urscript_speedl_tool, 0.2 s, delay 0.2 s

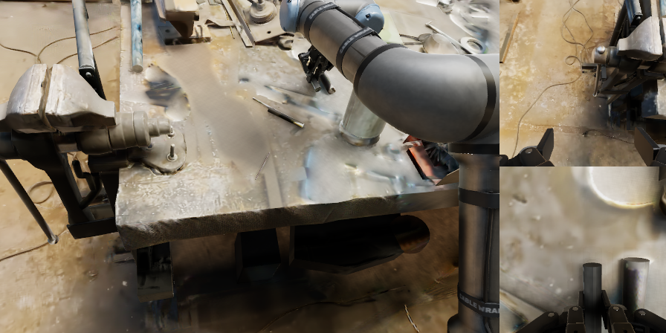R 288 672 827, 0 100 0, 96 0 30, 20. L -438 330 178, -11 89 45, 95 -3 30, 87. Camera 699, 12 81 58, 99 -14 0

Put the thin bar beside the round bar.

speedl(in_tool([0.000, -0.002, -0.001, 0.00, 0.00, 0.00]), a=5) # right
rq_move(255) # right
speedl(in_tool([0.000, 0.000, 0.000, 0.00, 0.00, 0.00]), a=5) # left
rq_move(1) # left
